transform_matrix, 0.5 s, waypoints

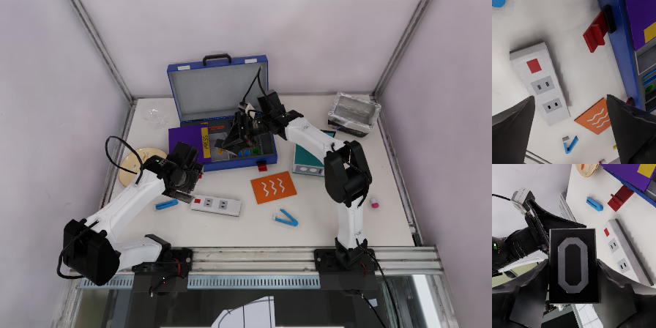R 333 75 204, -5 93 -38, 21 -36 -91, 46. L 229 197 124, 37 8 -93, 88 -34 33, 77. Camera -179 -3 962, 50 3 -86, 0 -100 -3
right matrix: 0.977 0.208 -0.049 0.333 0.122 -0.358 0.926 0.075 0.175 -0.910 -0.375 0.204; gripper: 0.046
left matrix: 0.288 0.883 0.372 0.229 0.938 -0.339 0.078 0.197 0.195 0.326 -0.925 0.124; gripper: 0.077

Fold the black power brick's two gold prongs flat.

right matrix: 0.942 -0.320 -0.097 0.366 -0.007 -0.307 0.952 0.067 -0.334 -0.896 -0.291 0.242; gripper: 0.000
left matrix: 0.315 0.580 0.752 0.268 0.861 -0.508 0.032 0.171 0.401 0.637 -0.659 0.171; gripper: 0.078
